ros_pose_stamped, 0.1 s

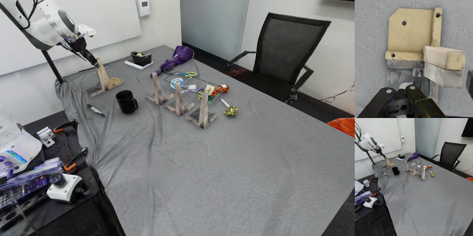R 427 346 172, 33 8 -94, 12 -99 -4, 55. Camera 263 -713 611, 40 62 -68, 81 -59 -6
pose: {position: {x: 0.4269, y: 0.3459, z: 0.1724}, orientation: {x: -0.984, y: -0.057, z: -0.168, w: 0.031}}
gripper: {position: 0.0554}

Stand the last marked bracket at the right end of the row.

pose: {position: {x: 0.4260, y: 0.3431, z: 0.1742}, orientation: {x: -0.983, y: -0.056, z: -0.170, w: 0.029}}
gripper: {position: 0.0561}
